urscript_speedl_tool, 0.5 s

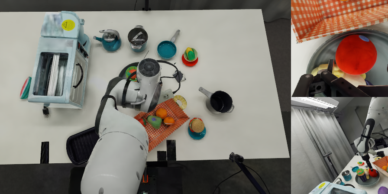R 15 834 201, 0 100 1, -91 0 -42, 88. Camera 920, 1 98 20, 100 -1 0

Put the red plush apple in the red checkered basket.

speedl(in_tool([0.000, 0.001, 0.035, 0.00, 0.00, 0.00]), a=5)
rq_move(1)
